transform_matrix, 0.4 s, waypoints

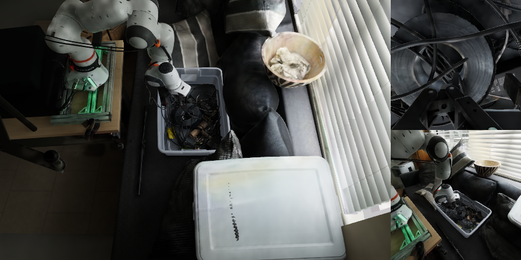R 449 -41 -222, 22 0 -98, -17 99 -4, 59. Camera 472 -909 1149, 2 45 -89, 100 -6 0
matrix: -0.961 -0.166 0.220 0.449 -0.171 0.985 -0.002 -0.041 -0.216 -0.040 -0.976 -0.222; gripper: 0.059

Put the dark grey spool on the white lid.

matrix: -0.962 -0.155 0.225 0.461 -0.161 0.987 -0.012 -0.039 -0.221 -0.048 -0.974 -0.275; gripper: 0.058
